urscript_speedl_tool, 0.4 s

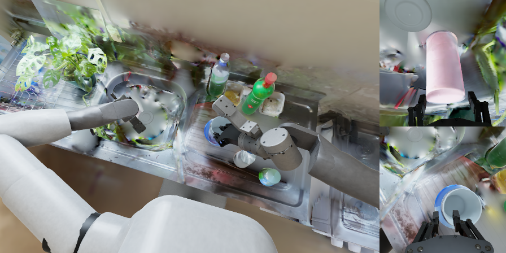R 101 600 178, -37 84 40, 70 -3 71, 24. L -320 782 360, -38 83 42, -74 0 -67, 71. Camera 923, 0 95 31, 100 0 0

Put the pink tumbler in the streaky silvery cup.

speedl(in_tool([0.000, 0.000, 0.000, 0.00, 0.00, 0.00]), a=5) # right
rq_move(170) # right
speedl(in_tool([0.000, 0.000, 0.035, -0.01, -0.02, 0.00]), a=5) # left
rq_move(0) # left
